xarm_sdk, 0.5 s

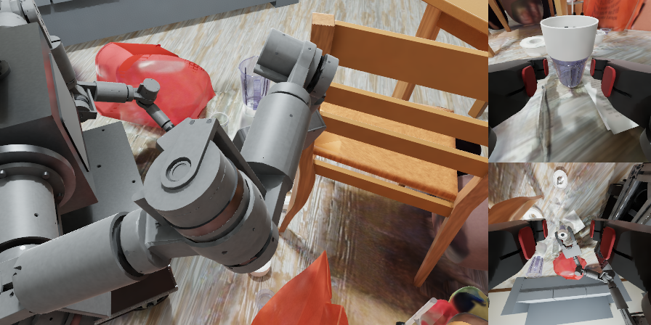R 435 -143 450, -9 38 -92, -100 -2 9, 106. L 459 150 60, 38 -81 -45, -92 -40 -7, 106. Camera 190 -667 1179, 27 60 -76, 91 -41 0
right.set_servo_cartesian([435.2, -142.9, 449.6, 174.4, 22.4, -90.8])
right.set_gripper_position(850)
left.set_servo_cartesian([458.6, 150.3, 60.0, -171.5, -63.1, -74.1])
left.set_gripper_position(850)

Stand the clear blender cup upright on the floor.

right.set_servo_cartesian([433.9, -144.8, 446.7, 174.2, 22.2, -90.9])
right.set_gripper_position(847)
left.set_servo_cartesian([448.1, 170.2, 83.3, -171.3, -62.8, -74.6])
left.set_gripper_position(848)
